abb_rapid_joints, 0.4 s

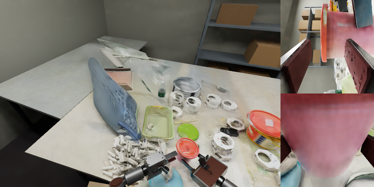R joints 78 -71 -94 -91 101 31 -90, 410 -268 126, 78 57 -25, 59 -81 0, 84. L joints -82 -104 140 -74 70 -16 36, 390 -173 175, 43 -90 -1, -1 1 -100, 36. Torso joints 112. Base. Camera 57 -1 838, 78 0 -62, 1 -100 1
T_ROB_R: MoveAbsJ [78.1,-70.8,-94.1,-90.6,100.9,31.3,-90.4], vmax, fine, tool0;
T_ROB_R: g_MoveTo 83.8;
T_ROB_L: MoveAbsJ [-81.7,-104.2,139.8,-74.5,70.1,-15.5,36.5], vmax, fine, tool0;
T_ROB_L: g_MoveTo 36.2;
Set_torso [112.0];
Set_base [0.0,0.0,0.0];

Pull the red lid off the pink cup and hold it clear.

T_ROB_R: g_MoveTo 43.1;
T_ROB_L: MoveAbsJ [-83.5,-107.6,139.0,-70.3,69.8,-15.4,37.6], vmax, fine, tool0;
T_ROB_L: g_MoveTo 27.4;
Set_base [-0.1,0.0,0.0];
